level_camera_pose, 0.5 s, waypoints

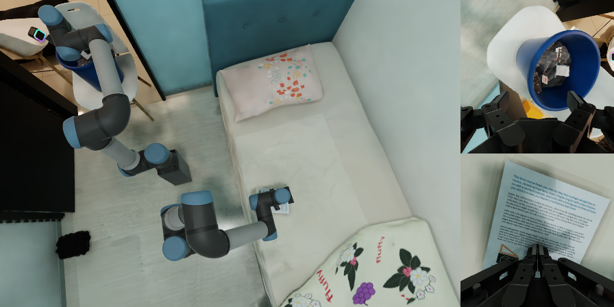R 255 1367 98, 2 100 0, 26 -1 -97, 1. L -773 966 848, -23 93 30, -81 -35 47, 82. Camera 1401, 0 96 27, 100 0 0
R564842275502600500526499403001 L307741462477593530419465547082

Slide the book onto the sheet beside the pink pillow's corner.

R561843285501600500526500403000 L307742462477593530419464547082
